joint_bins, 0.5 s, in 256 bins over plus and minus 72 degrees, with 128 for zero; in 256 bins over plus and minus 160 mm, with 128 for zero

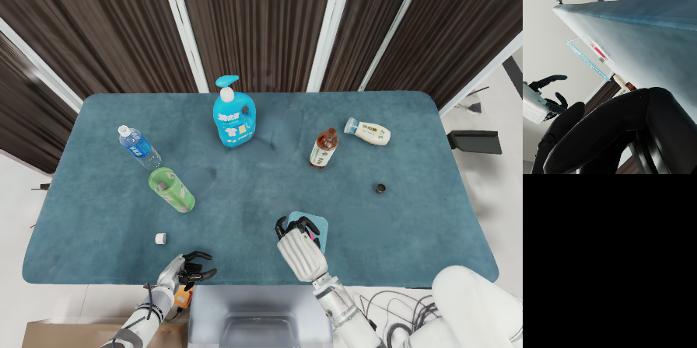R joints 56 -97 -16 -112 -60 101 -105, 371 -140 151, 46 -5 -88, 56 79 25, 87, tips -37 76 137, -46 150 143, -53 91 109, -55 90 77, -78 87 74. L joints -31 -95 -27 -124 -2 74 7, 300 101 62, 36 -91 -20, 61 39 -69, 50, tips 11 89 128, 30 133 146, 25 93 80, 41 90 71, 60 84 65. Camera 257 -35 766, 40 -1 -91, -3 -100 0

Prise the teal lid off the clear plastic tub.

100 91 88 190 108 136 96 250 127 125 130 129 131 128 128 128 128 128 128 128 128 128 128 94 109 84 168 46 124 131 71 126 132 123 128 121 126 128 128 128 128 128 128 128 128 128
